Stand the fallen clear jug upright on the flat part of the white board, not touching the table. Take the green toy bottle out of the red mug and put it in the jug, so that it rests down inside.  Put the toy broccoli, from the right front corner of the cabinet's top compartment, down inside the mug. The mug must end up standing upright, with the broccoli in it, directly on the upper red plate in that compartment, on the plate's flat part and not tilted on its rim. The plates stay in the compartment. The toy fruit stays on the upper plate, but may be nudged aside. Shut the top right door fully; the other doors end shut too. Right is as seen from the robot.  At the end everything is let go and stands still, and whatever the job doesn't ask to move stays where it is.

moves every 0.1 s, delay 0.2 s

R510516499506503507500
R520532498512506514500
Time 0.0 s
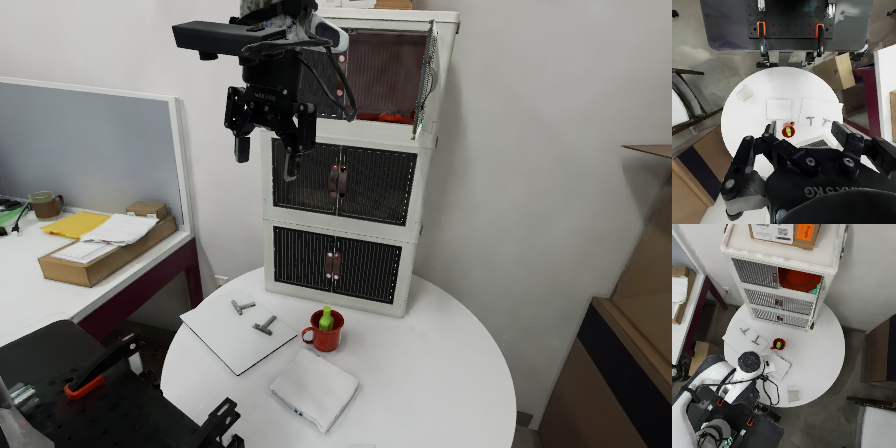C524 R476537361492600499415494553087e417431270

R534551497520511519500
R544564495524516519500
R550571492524520514500
R551573490522522508500
R549571489516522500500
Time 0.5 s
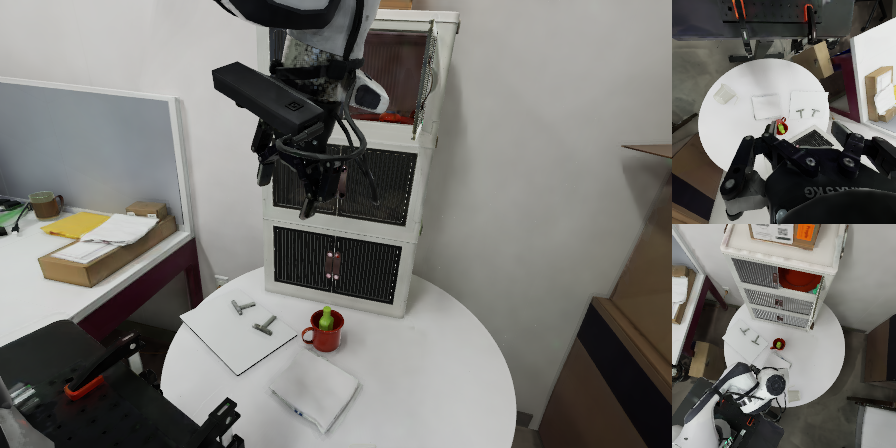C524 R484550360475595521426468559087e424430276

R548569489511522495500
R546567487504520490500
R545566485499519487500
R546568481492517484500
R548569479488516482500
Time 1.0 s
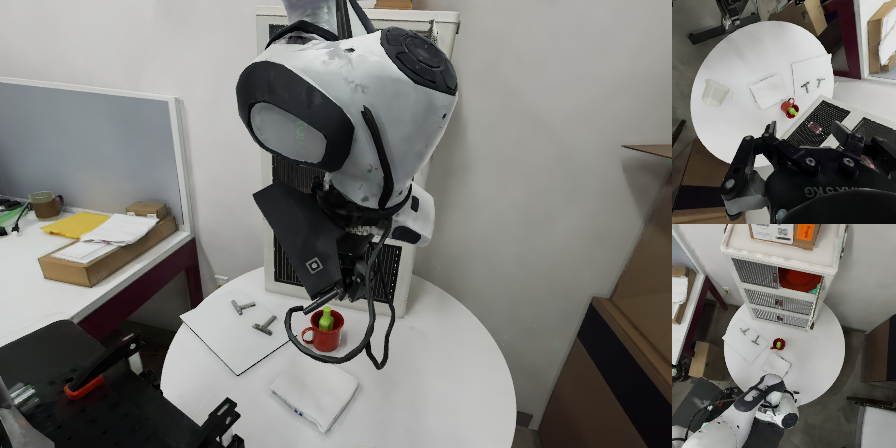C524 R501574354485587547446453570087e439432294

R548573477482515482500
R547577475479515483500
R544581473477517485500
R542585471477519487500
R537588470479522489500
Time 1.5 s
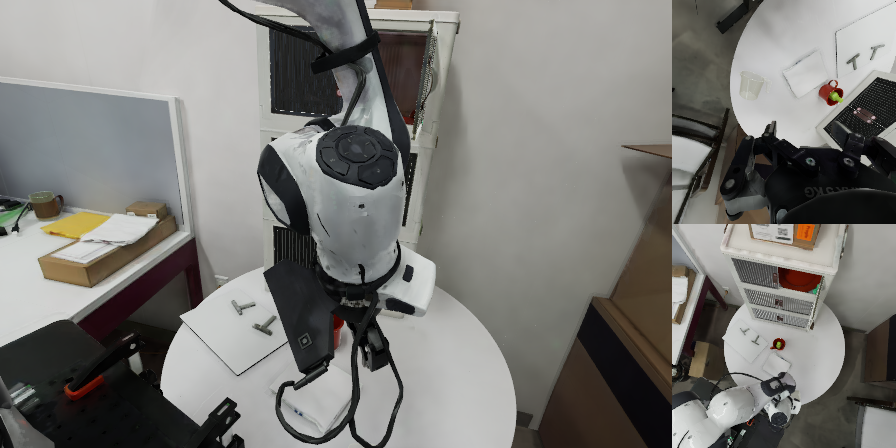C524 R515598344513593534458474587087e451443318

R534590469481525491500
R529590471486523492500
R526589472490520492500
R522578480493513494500
R519568489496507495500
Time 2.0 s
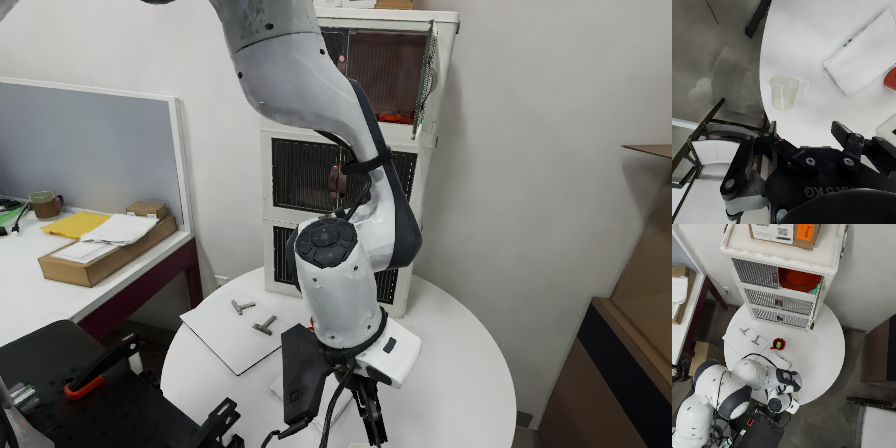C524 R524628334528596509485495599087e460470344

R517544497497503496500
R515523501498502496500
R512507504499502497500
R510498505500502497500
R508495504
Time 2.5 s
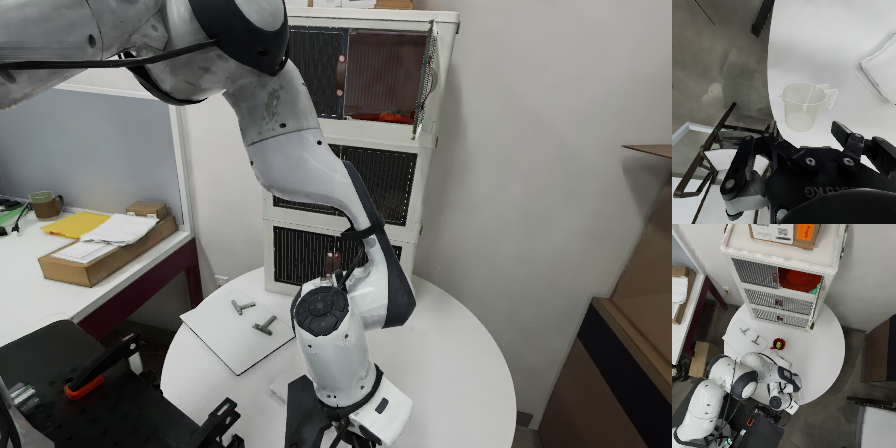C524 R527649329531595502492500600087e461494354

R506495502
R503497501
hold
hold
hold
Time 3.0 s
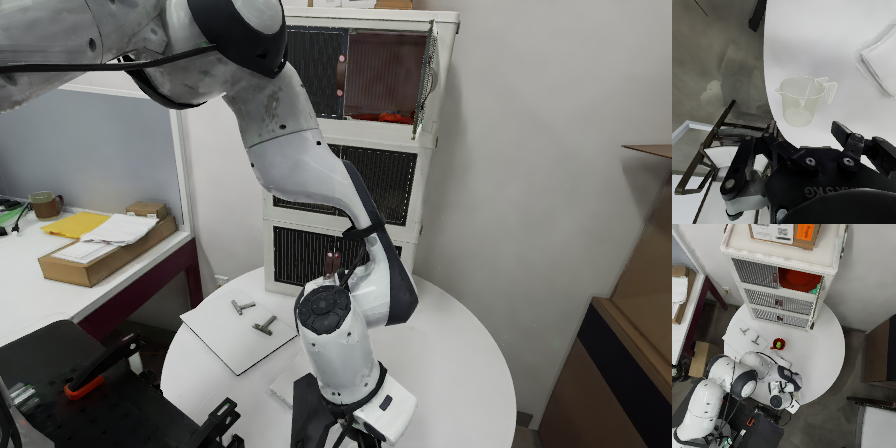C524 R529648330533594503493500600087e460495355

hold
hold
hold
R502513500
R503525501
R504537501
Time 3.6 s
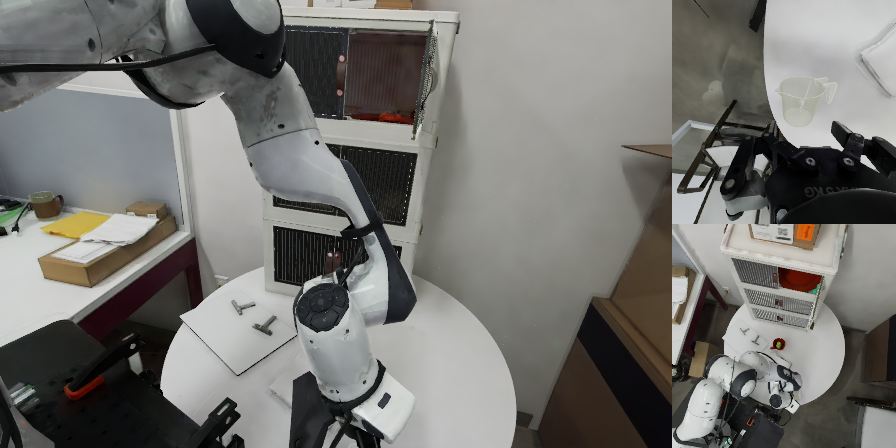C524 R529648330533594502494500600087e460496355

R504545501
R503546502
R502543503
R503536503
R503530504
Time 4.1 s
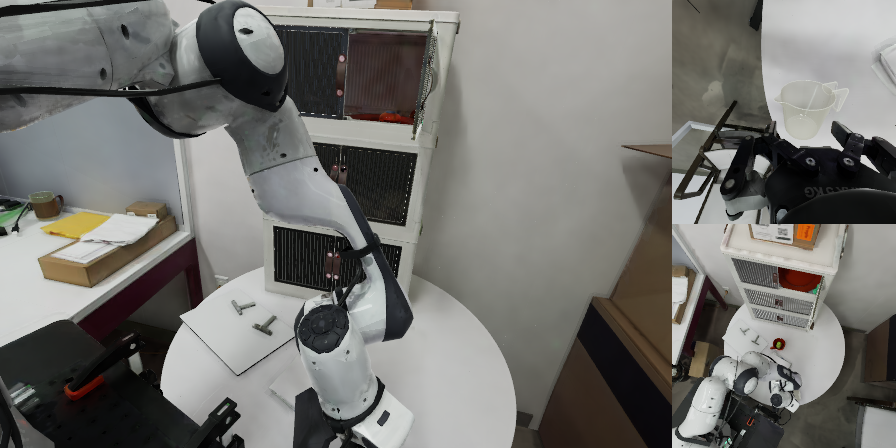C524 R530658330533594500494502600087e460505357

R502520505
R501513505
R500507505
R500504504
R499503504503499501460
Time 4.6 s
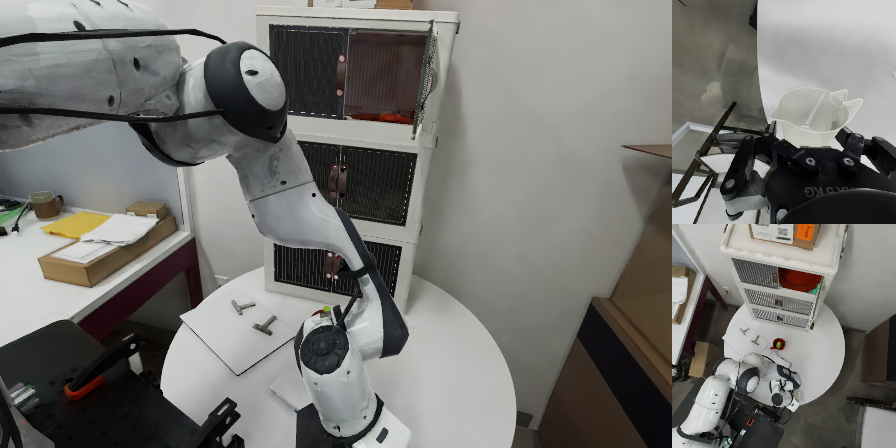C524 R531666330534594500494503600087e460514357

R499503503502500501460
R499503501502500501460
R499502500501500501460
R499502500501500501460
R499502500501500501460
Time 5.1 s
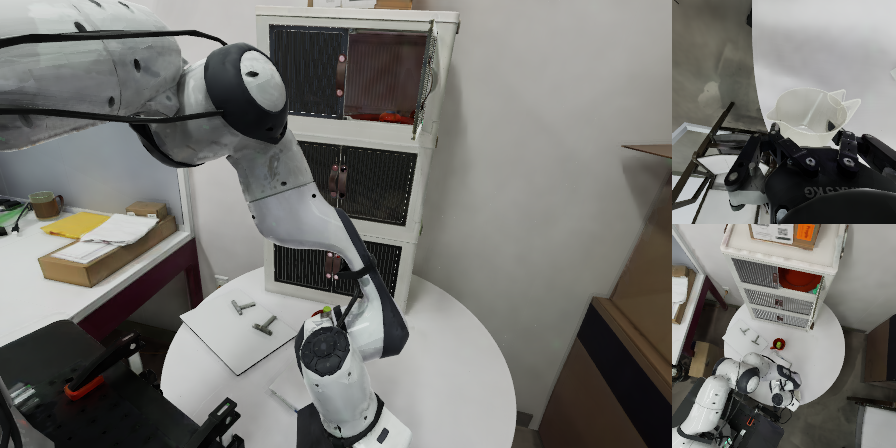C524 R531666331534594501493501600074e460514357

R500492503
R502481507
R505463511
R509446515
R491443532503494505490
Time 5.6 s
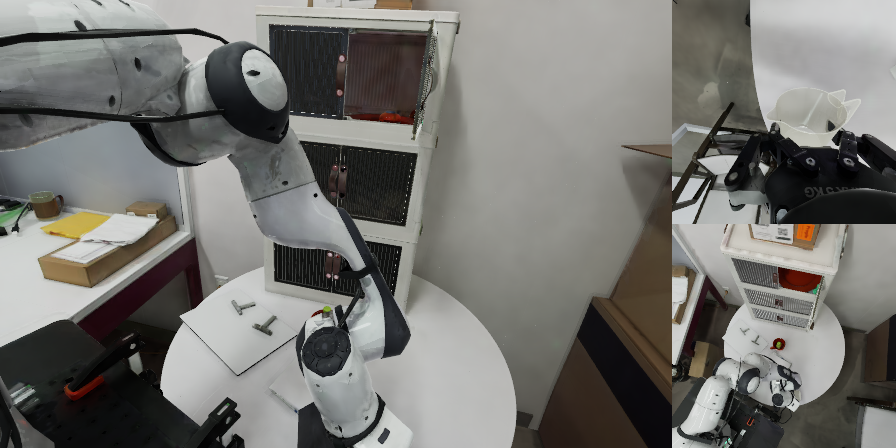C524 R532666331534594502494500600073e461512357

R472447548507488509490e495431493
R450460559510484514490
R435471564513483517490
R427480563515485518490
R426484560515488519490
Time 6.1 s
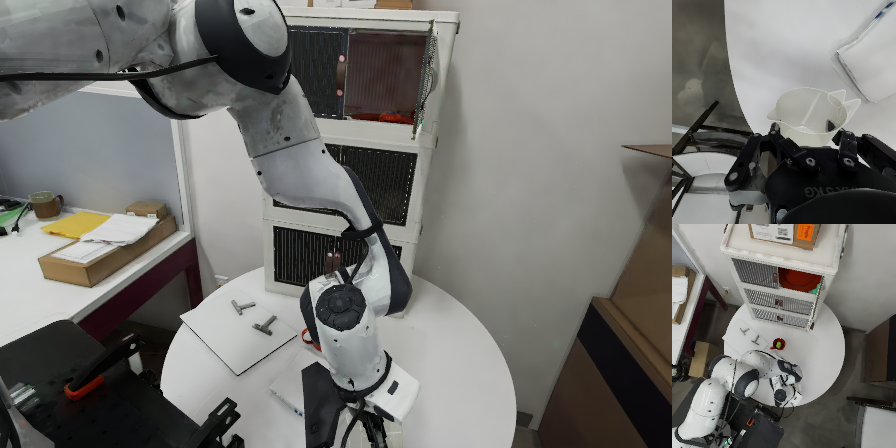C524 R528653347526596513483492598073e461497355

R426486557515493520490
R427487555515496521490
R427487554514500523490
R426487552513503525490e499483494
R426488551511507527490e499488496
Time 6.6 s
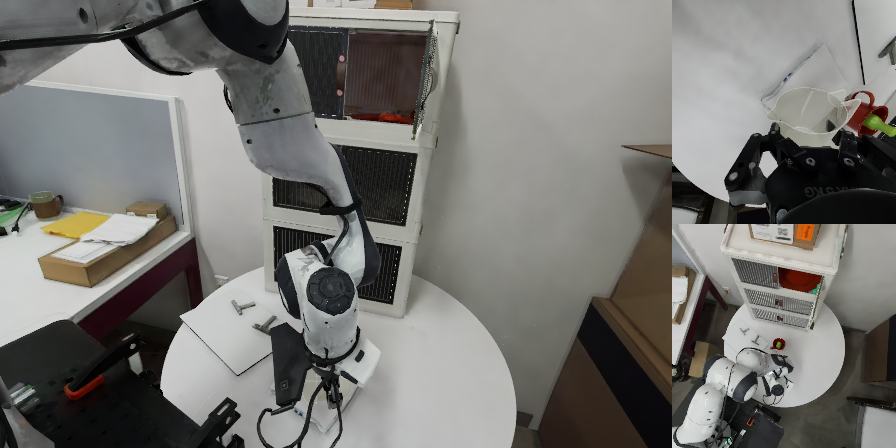C524 R503651373502594535477466591073e461487353

R425488550509509529490
R423489548507512531490
R424490548506514533490
R427492547503516534490
R429495545501516535490
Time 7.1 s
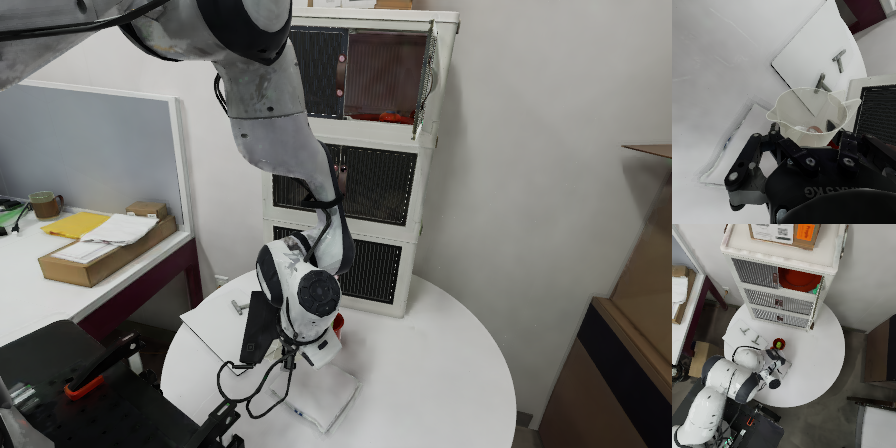C524 R477648396476582552503447585073e462486352

R431499542498516536490
R432503540497516537490
R434507536495515538490
R436509535494515538490
R439511532492515538490
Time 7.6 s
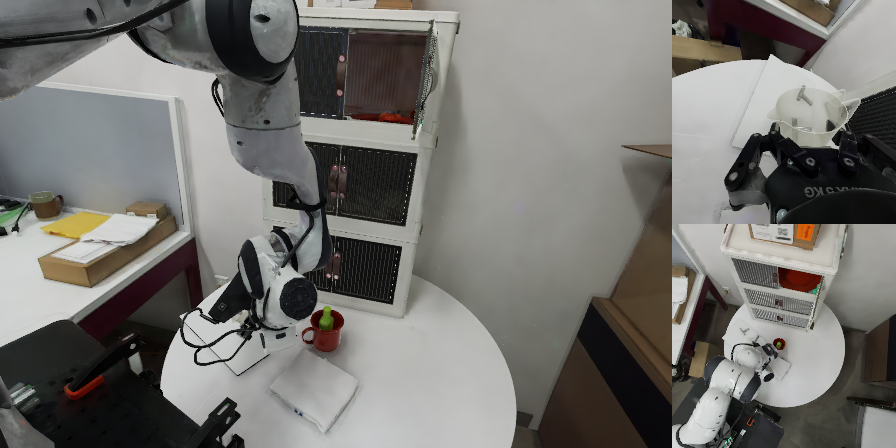C524 R452644415457564563544454577073e463490352

R440513531491514538490
R444521528490512536490
R447528525490511534490
R463536513493506524490
R477542503495502514490
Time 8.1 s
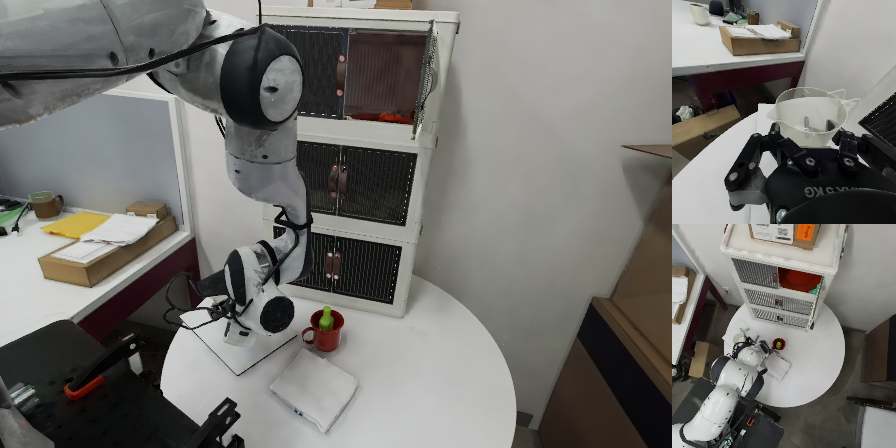C524 R433645430446546571574485566073e465502354

R488541496497499506490
R492537493498497503490
R491531493498497503490
R489527493498496503490
R488520493498496503490
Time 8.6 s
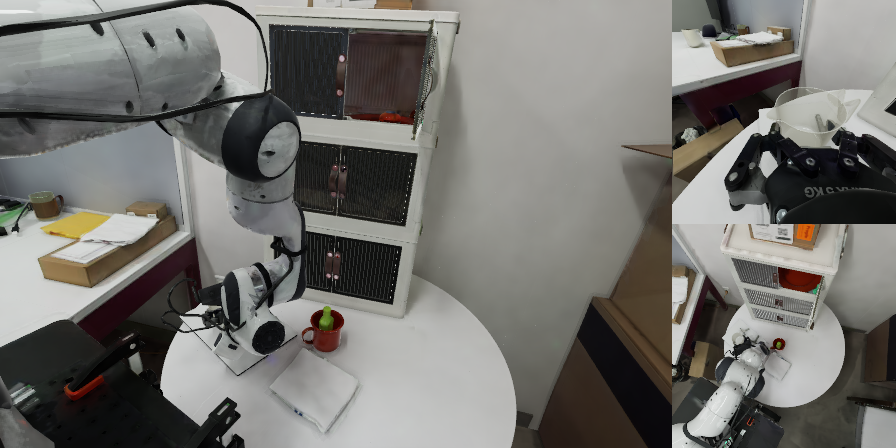C524 R428656434445541573579497561073e465516354

R487514492498496503490
R487510492497495503490
R487507491497495502490
R487506490497495502490
R486507490497495502490
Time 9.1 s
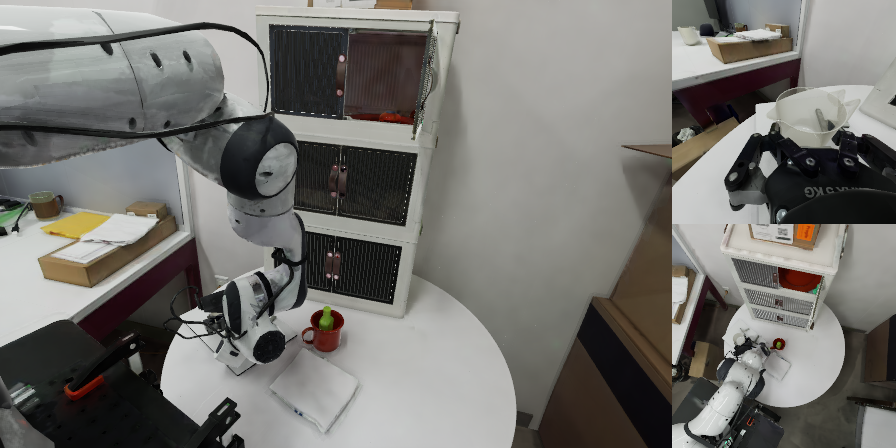C524 R429660434446540574580497560073e464521354

R487506490497496502490
R490505493498497501490
R494503496
R498500499
hold
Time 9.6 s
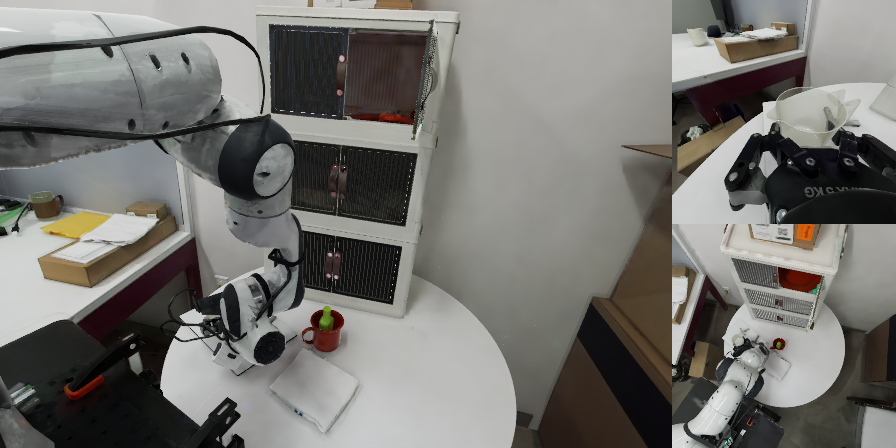C524 R426662432442541571577500563073e463522355

R502500499
R502500499
R502500499
R502500499
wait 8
R500500499500500500514
R500500499500500500514
R500500499500500500514
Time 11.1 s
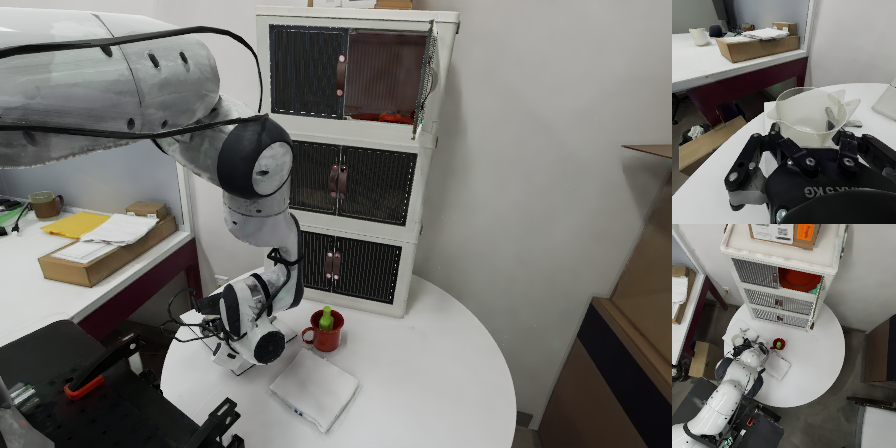C524 R425662432442541570577500564073e462522355

R499499500500500500508
R497498502
R497498502
R497498502
R497498502
R498498502
R499499501
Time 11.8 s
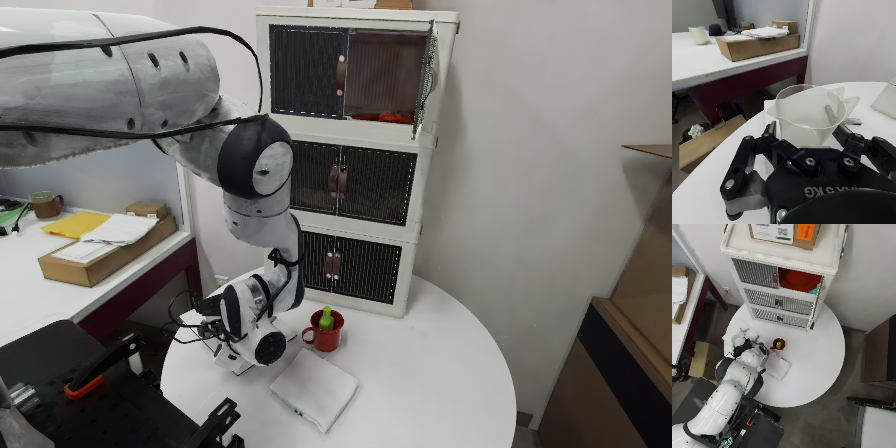C524 R426662432442541570577500564087e463522355

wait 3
R508491492
R515483484
R527470472500499499500
R537459462
R554452465500490494493
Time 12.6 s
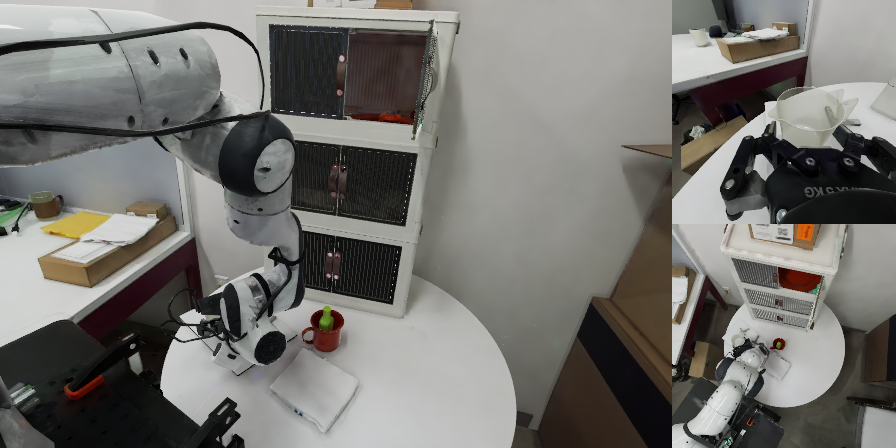C524 R427661430442541570577501564087e464519354

R567448471500483490493
R576449482497477486486
R578450492494475483491
R575454497491474480485
R572459501489473478492
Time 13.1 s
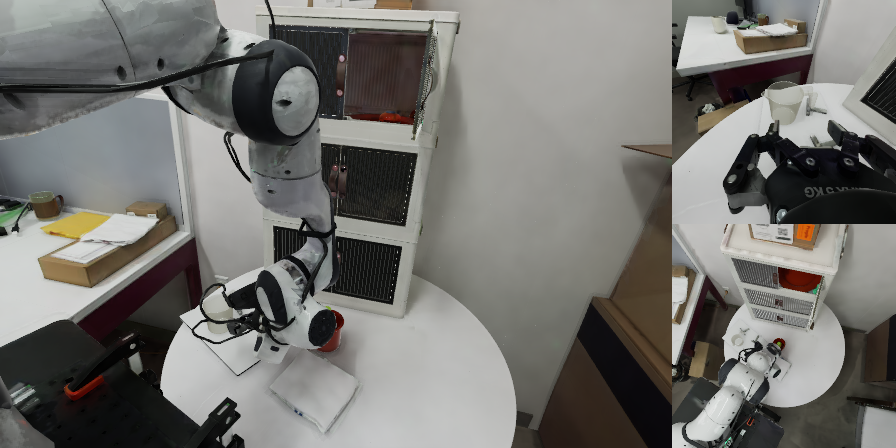C524 R451647419437550560565493575074e470503350

R570466503488474476486
R570470504487474474493
R570476504486475472489
R570479504486476471495
R567486505486477471495
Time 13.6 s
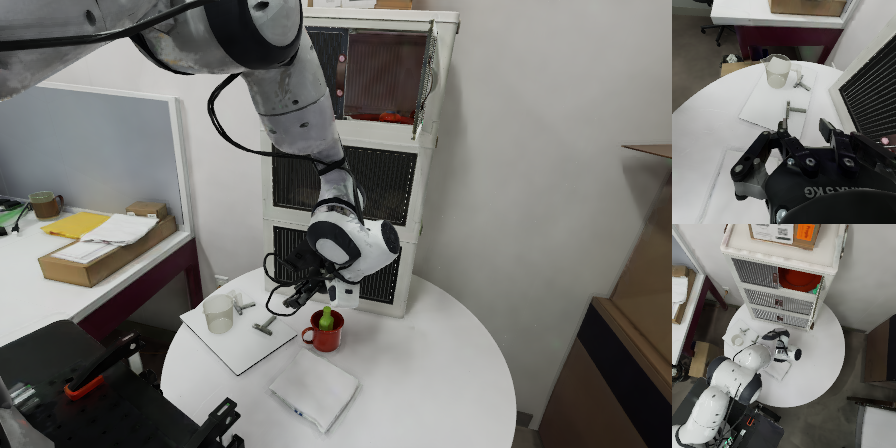C524 R482632418442575531534488593055e464489351

R565492506486478470500
R544512506489483477500
R524531506492488483500e490533514
R509535504494493491500e496532511
R504531501496496495500
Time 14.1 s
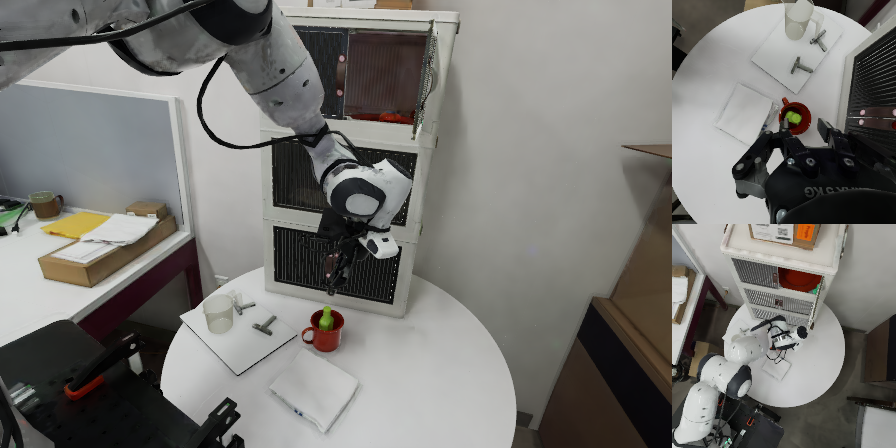C524 R505625419467594506506496600050e456487355

R503519503498498498500
R503510505
R503504506
R502503506
R501504504
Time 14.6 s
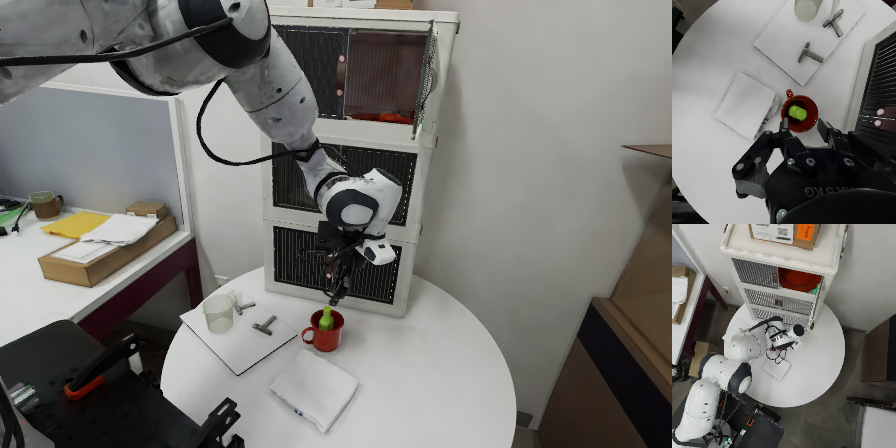C524 R506632418472596501502499600050e455493357

R500505501
R499504499
R499502499
hold
R499498499
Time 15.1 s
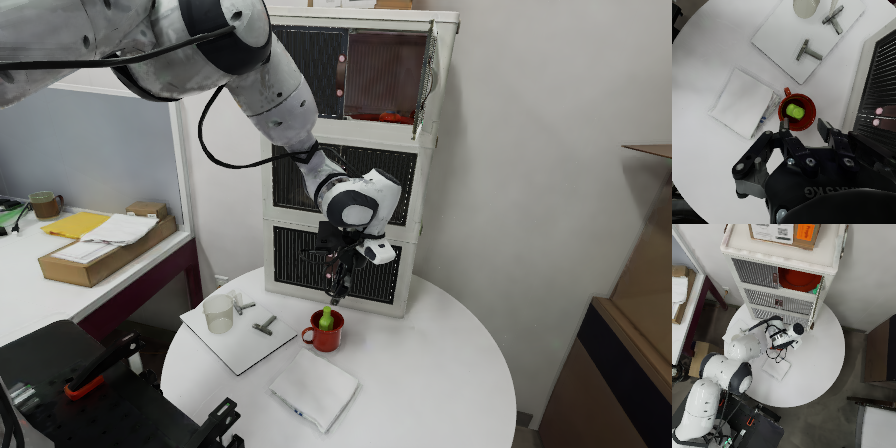C524 R506633420473596501501499600050e455495358

R500497499
R500498499
R500498499
hold
hold
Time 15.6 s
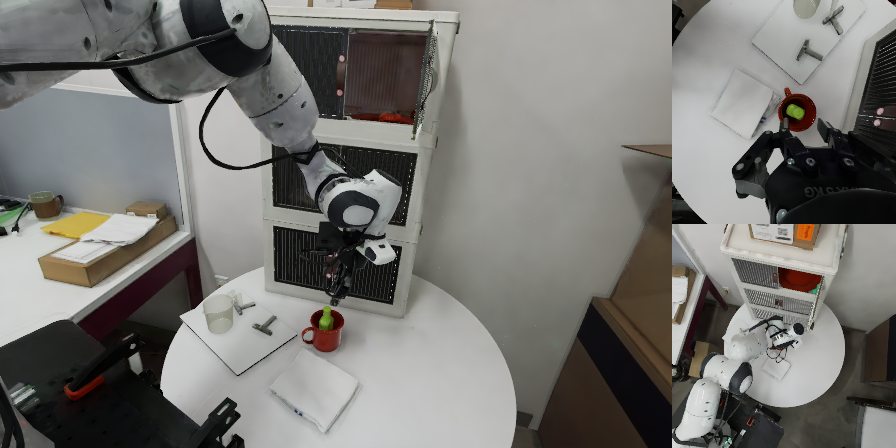C524 R507633420472596501501500600050e455495358

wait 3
R495509499
R491519499
R488529499
R487536500
R491535502
R495531505
R499522507502501498500
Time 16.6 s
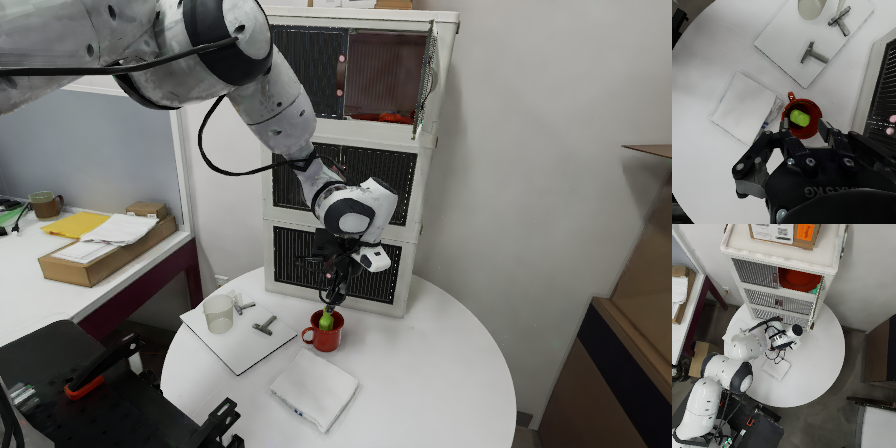C524 R503639418471596498500502600050e455498358

R501514509503501498500
R502508509503501498500
R502506509503501498500
R501506508503501499460
R501506507503502499460
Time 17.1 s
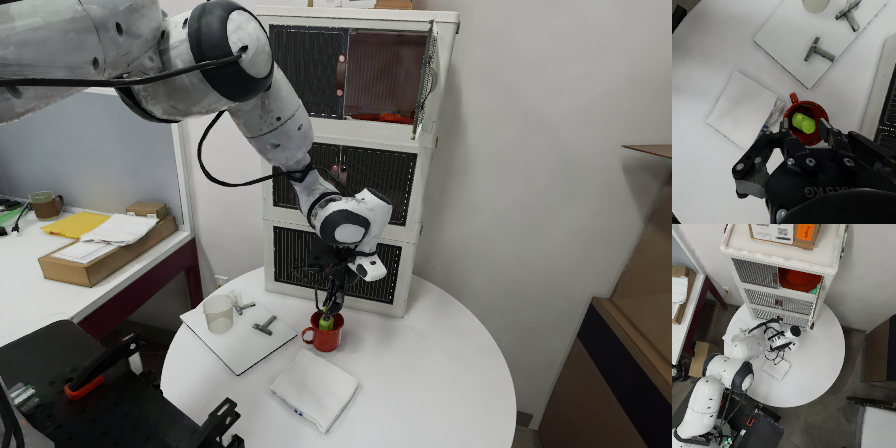C524 R502644418471596498499502600050e455502359

R500506505502502499460
R500505504502501500463
R500503502501501500472
R500502501501500500478
R500488500500500500478
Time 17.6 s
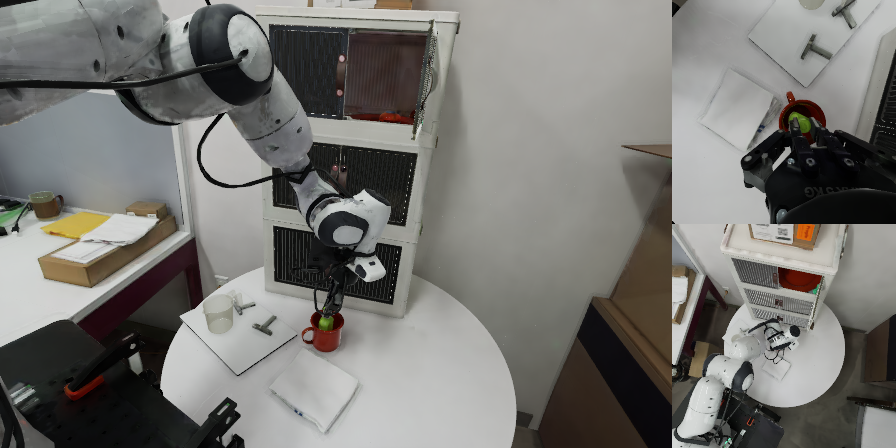C524 R502645419472596500500501600022e455503359

R500474500500500500478
R500452499
R499432498
R494419494
R488413490497498502490
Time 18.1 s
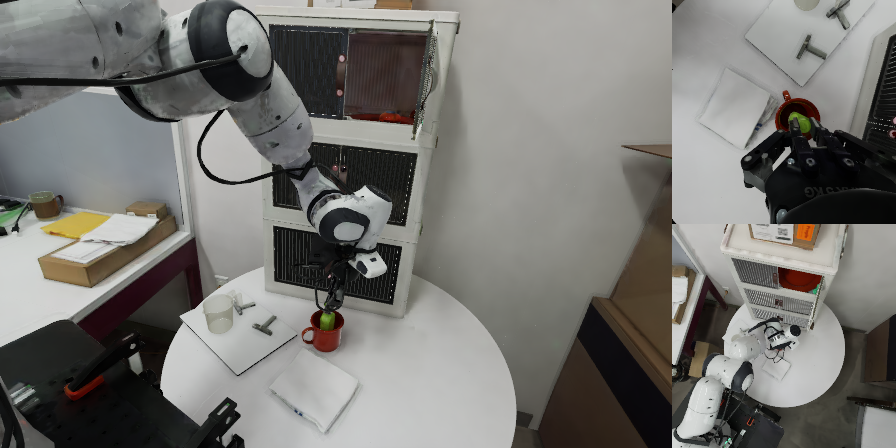C524 R504641422473596502501499600022e454500359

R461427488495492503490
R437443488494487503490
R415464488493482502490
R404479488492479501490
R401489488493477501490e460467495
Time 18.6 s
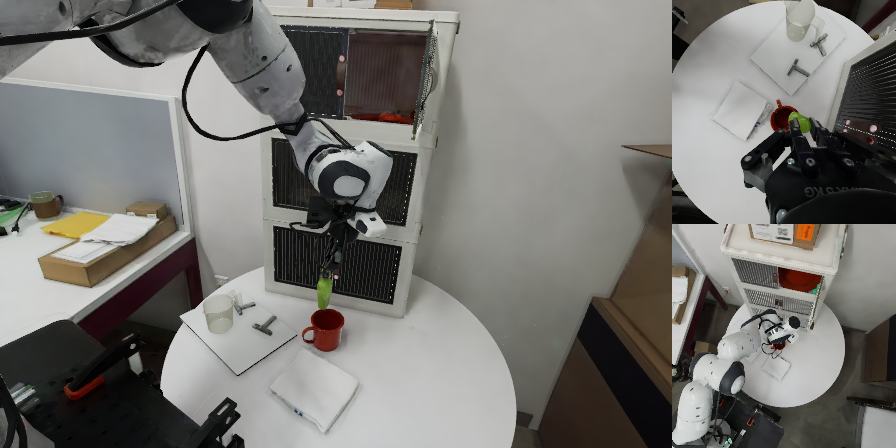C524 R497618426472596502495497600022e448484357

R405492489495477500490e464472494
R412494490497478500490
R416493490498479499490
R419493491499478498490
R419494492501477497490
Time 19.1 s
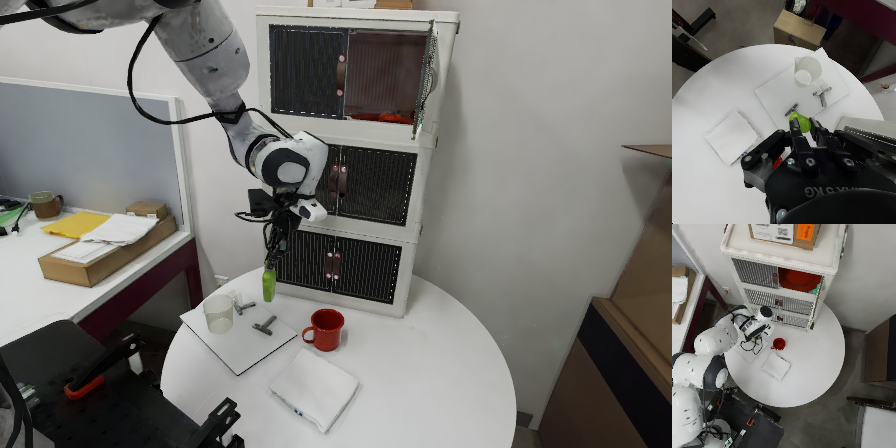C524 R460618429471595490469501595022e433477358

R428494491502479497490
R437494490502481497490
R463492487501486498490
R486490486500491498490
R502489486499494499490
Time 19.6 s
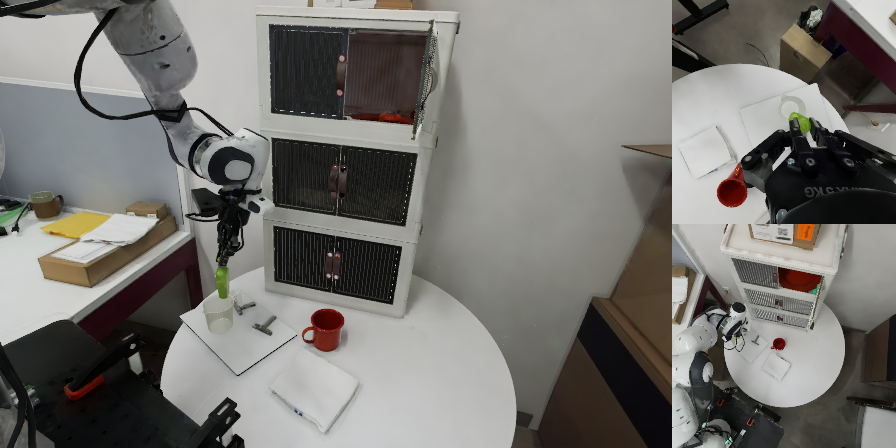C524 R429620432475596486449499586022e421475358

R509488486499495499490
R508488487499496499490
R506489487499496499490
R503490488499497499490
R501492491
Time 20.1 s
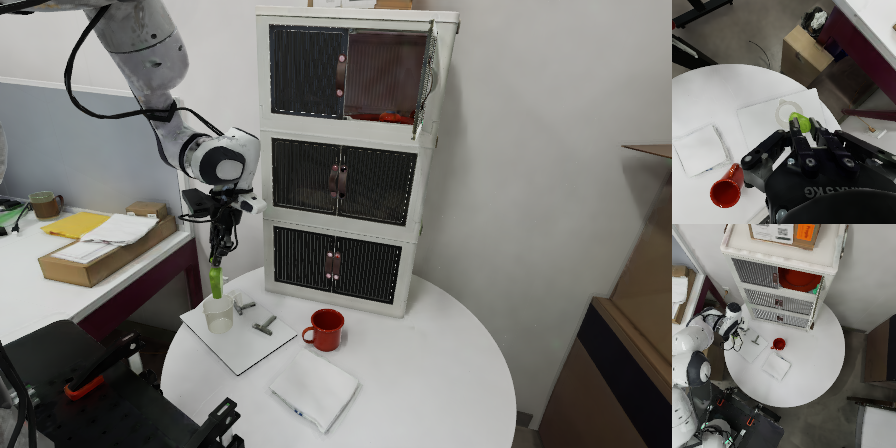C524 R427619431476596486445499583022e419474358

R500496494
R499499498
hold
R499503501
R499503502
